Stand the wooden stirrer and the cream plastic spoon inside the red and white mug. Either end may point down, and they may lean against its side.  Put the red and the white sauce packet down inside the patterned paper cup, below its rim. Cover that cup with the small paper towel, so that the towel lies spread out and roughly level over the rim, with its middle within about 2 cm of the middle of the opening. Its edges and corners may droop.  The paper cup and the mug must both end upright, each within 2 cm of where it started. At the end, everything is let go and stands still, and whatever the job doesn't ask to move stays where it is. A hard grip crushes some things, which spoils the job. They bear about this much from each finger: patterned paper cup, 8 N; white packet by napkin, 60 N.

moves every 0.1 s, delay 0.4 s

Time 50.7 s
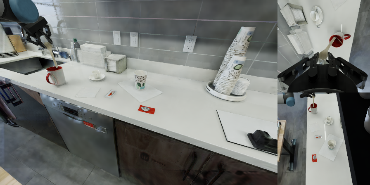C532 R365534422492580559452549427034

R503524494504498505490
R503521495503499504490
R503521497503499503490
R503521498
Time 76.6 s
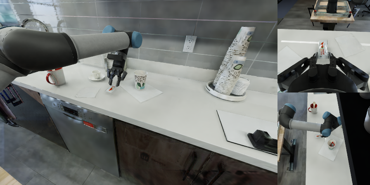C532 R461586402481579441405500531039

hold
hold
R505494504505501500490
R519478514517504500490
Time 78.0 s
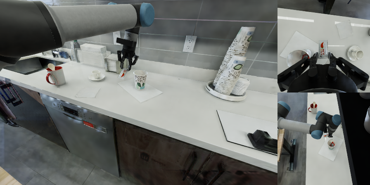C532 R482559416482598498407484533039

R504489498503500499490
R503492497
R502494497
R501496498
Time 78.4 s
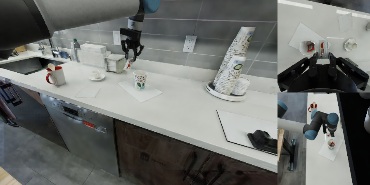C532 R487549418486598512406483530039

R500498499
hold
hold
hold
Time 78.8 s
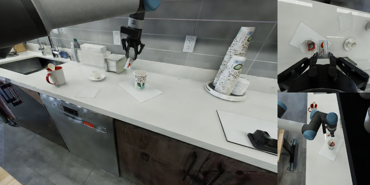C532 R488547418486598513406483530039

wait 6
R506500500503499498490
R512499499507499496490
R518498499511498494490
R518496498511498494490
R520496497513497493490
R522497496514497492490
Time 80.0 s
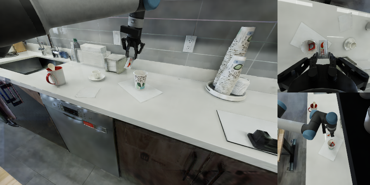C532 R488547418487598514406483530039

R523498495516497492490
R520498495513497493490
R519501495514497493490
R518504494514497492490
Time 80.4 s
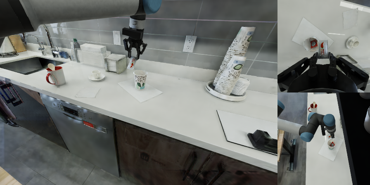C532 R493547418492597523405485526039

R519507494515497492490
R516506494513498493490
R513509493513498493490
R511511493513498493490
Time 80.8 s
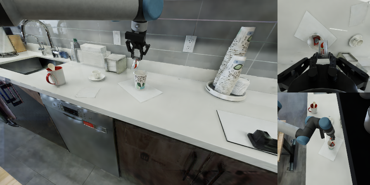C532 R497548417496594534403488522039

R510514492514497492490
R508514492514497493490
R506515492513497493490
R503516491513497493490
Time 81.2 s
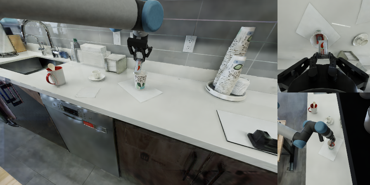C532 R501551416501590544402492519039

R501517491513498493490
R500518491513498493490
R500515492511498494490
R500516493508499495490
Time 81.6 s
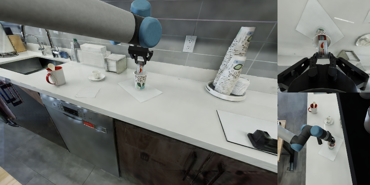C532 R503555414505584554401495516039

R500517495505499497490
R500518496503499498490
R500520497
R501523498
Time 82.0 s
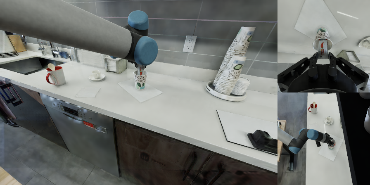C532 R503560413508578562401499514039

R501522498
R501519498
R501516498
R501512498
